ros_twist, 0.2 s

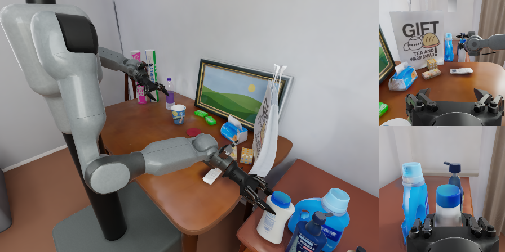R 365 -659 73, 17 -92 -34, -98 -18 -1, 51. L 412 44 218, 8 -92 -38, -100 -9 -1, 88. Camera -108 -781 614, 56 65 -51, 76 -65 0

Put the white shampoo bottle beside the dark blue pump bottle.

right_twist: {linear: {x: 0.001, y: 0.003, z: -0.023}, angular: {x: 0.00, y: 0.00, z: 0.00}}
right_gripper: {position: 0.011}
left_twist: {linear: {x: 0.000, y: 0.000, z: 0.000}, angular: {x: 0.00, y: 0.00, z: 0.00}}
left_gripper: {position: 0.089}
